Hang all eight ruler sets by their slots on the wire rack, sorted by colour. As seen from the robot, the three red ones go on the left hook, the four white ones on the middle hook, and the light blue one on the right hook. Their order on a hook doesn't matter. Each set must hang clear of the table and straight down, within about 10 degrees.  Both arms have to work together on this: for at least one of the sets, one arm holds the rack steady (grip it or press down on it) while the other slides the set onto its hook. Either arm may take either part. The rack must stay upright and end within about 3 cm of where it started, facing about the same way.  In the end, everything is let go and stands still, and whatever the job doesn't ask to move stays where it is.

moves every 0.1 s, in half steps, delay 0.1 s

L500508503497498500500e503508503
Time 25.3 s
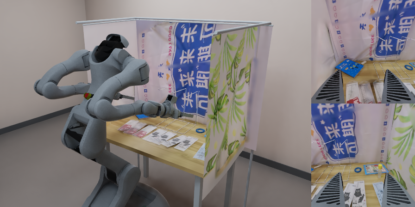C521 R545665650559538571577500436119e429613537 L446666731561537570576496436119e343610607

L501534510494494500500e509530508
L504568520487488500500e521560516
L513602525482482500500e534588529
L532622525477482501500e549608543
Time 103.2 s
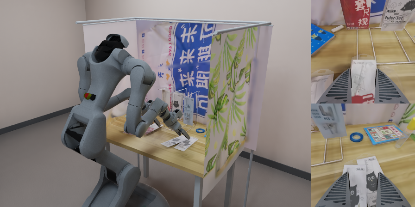C521 R552725684554577534562491422080e462658586 L499726736541578548577498437070e390660670

L511508501
L504506502e505502491
L501502504e507502489
L502504496
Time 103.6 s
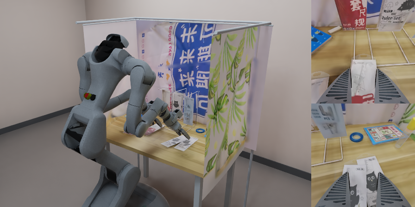C521 R552725684553577534562491422080e462658586 L501727737542577548577498436070e391660671

hold
hold
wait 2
L500504500500500500514
L500506500500500500510
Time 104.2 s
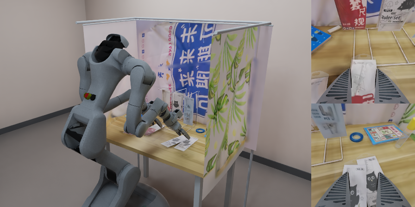C521 R552725684553577534562491422080e462658586 L501727736541577548577498436072e392661670

L500510500500500500505
L500514500
L500510503
L500504503
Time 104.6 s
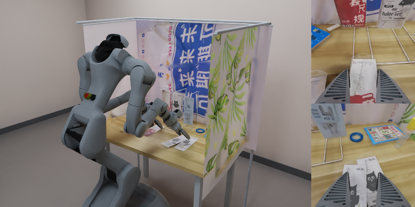C521 R552725684553577534562491422080e462658586 L501730736541578548577498436079e391660670

L501500502500500500495
L501500502500500500495
L500500500500500500494
L499498498502500499494
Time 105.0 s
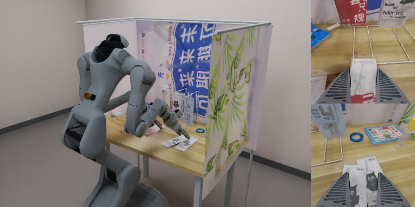C521 R552725684553577534562491422080e462658586 L501730736541578548577498436073e391660670

L497476497506500495494
L496458495509500492495
L494436500518498485495
L490422501527498480507
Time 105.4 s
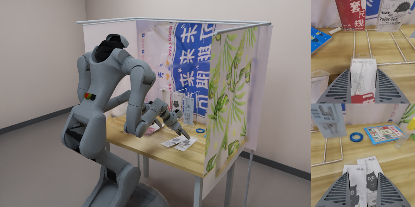C521 R552725684553577534562491422080e462658586 L501724735544573552577499436072e387660668

L486420499532498476500e418484462
L486422502535498473500e421480465
L487424497535498470500
L486422499535496470500
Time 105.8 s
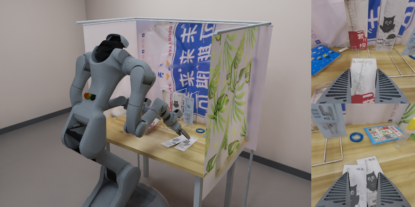C521 R552725684553577534562491422080e462658586 L499707736554550567578500437072e373657662

L483424499534496472500
L484424500534498472500
L486424502537498472500
L486422502537496472500
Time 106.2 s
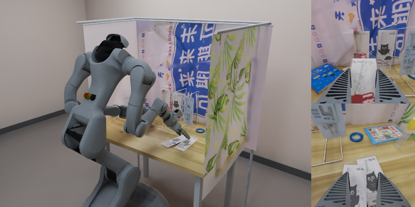C521 R552725684553577534562491422080e462658586 L496691737560520578579500439072e365654660

L491422508535496470500
L497420515535498470500
L506430523532498473500
L515440527528498477500e553520516
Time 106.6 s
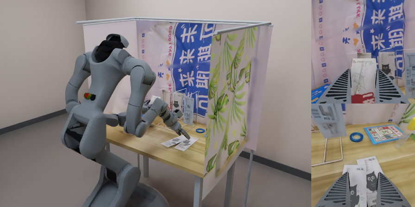C521 R552725684553577534562491422080e462658586 L495676738559488580580500440072e368655662

L518452527521500482500e549516511
L515464524515500487500
L509478514509500492500
L504486507
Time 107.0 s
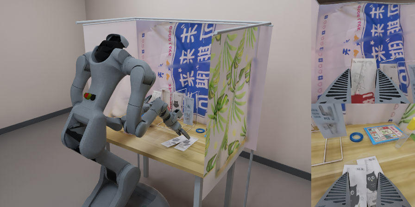C521 R552725684553577534562491422080e462658586 L497669742557472577580500440072e376658665

L500492503
L498494501
L498494501
L500494503
L500494503
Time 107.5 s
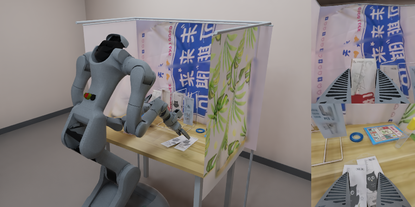C521 R552725684553577534562491422080e462658586 L498668742557471577580500441072e377658665

hold
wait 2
L500504506
L500508513
L504510515
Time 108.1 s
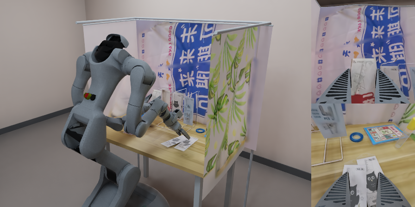C521 R552725684553577534562491422080e462658586 L498668743557470577580500441072e378658666

L509508514
L510508512e514504491
L509508511e514504491
L509510505
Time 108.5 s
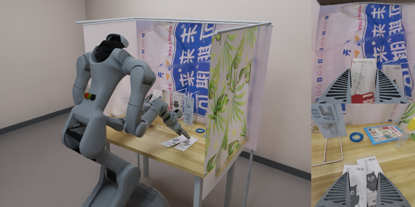C521 R552725684553577534562491422080e462658586 L499669746556470577581500441072e380659667

L508510504
L508506506
L509508505
L509510505
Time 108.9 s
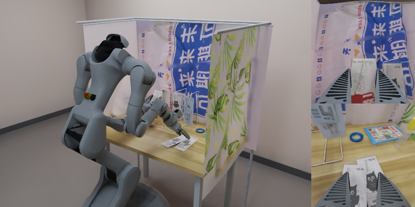C521 R552725684553577534562491422080e462658586 L500671747556470577581500441072e382659667

L508510506
L513506512
L519504516
L524502522
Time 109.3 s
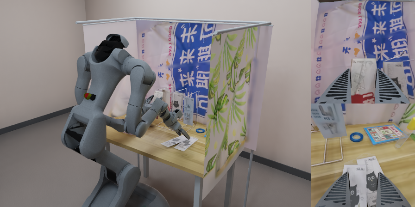C521 R552725684553577534562491422080e462658586 L501672750556470577581500441072e385660669

L527504529
L526502528
L524500522
L513500510
